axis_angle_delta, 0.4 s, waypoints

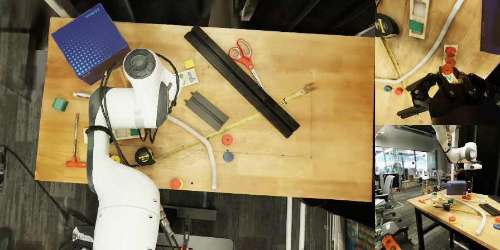R 714 67 89, 3 0 -100, 90 44 3, 35. Camera 547 -51 1023, 6 1 -100, 12 -99 0

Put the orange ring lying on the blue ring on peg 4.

position: 1.5 1.0 -1.2; rotation: -0.11 0.85 -0.51 1.9; gripper: 0.0
